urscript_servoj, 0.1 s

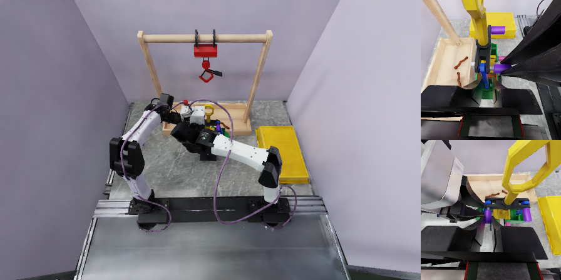R joints 65 109 105 -46 59 45, 305 54 282, 92 -4 -39, -5 -100 -1, 16. L joints -16 102 87 -47 68 59, 341 67 236, -6 -94 -34, -100 6 1, 22. Camera -184 0 968, 53 -1 -85, -1 -100 0
servoj([1.1393, 1.8939, 1.8409, -0.8067, 1.0307, 0.7851]) # right
rq_move(209) # right
servoj([-0.2742, 1.7744, 1.5118, -0.8196, 1.1840, 1.0305]) # left
rq_move(191) # left

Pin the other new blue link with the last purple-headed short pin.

servoj([1.1444, 1.8923, 1.8400, -0.8136, 1.0339, 0.7921]) # right
rq_move(255) # right
servoj([-0.2425, 1.7974, 1.5699, -0.9752, 1.1859, 1.1499]) # left
rq_move(192) # left
